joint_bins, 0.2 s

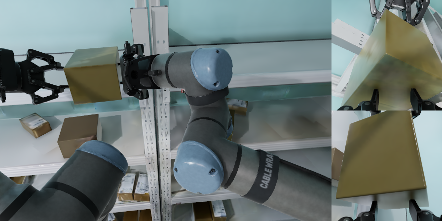R joints -16 -74 -91 -35 65 -69, 377 139 452, 63 71 -30, 36 8 93, 48. L joints -16 -76 -59 -196 38 217, 355 286 449, 62 -73 -30, -54 -12 -83, 47. Camera -181 -5 696, 83 4 -55, 3 -100 -2

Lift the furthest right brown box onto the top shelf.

124 122 132 130 132 127 138 123 123 131 133 124 124 135
